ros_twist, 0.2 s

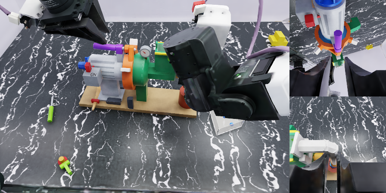R 297 -95 152, 96 -8 -26, -9 -100 1, 16. L 309 122 222, 22 -27 -94, 96 -9 25, 28. Camera -104 -8 483, 67 5 -74, 6 -100 -2

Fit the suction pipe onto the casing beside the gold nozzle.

right_twist: {linear: {x: 0.000, y: 0.000, z: 0.000}, angular: {x: 0.00, y: 0.00, z: 0.00}}
right_gripper: {position: 0.000}
left_twist: {linear: {x: 0.000, y: 0.000, z: 0.000}, angular: {x: 0.00, y: 0.00, z: 0.00}}
left_gripper: {position: 0.028}
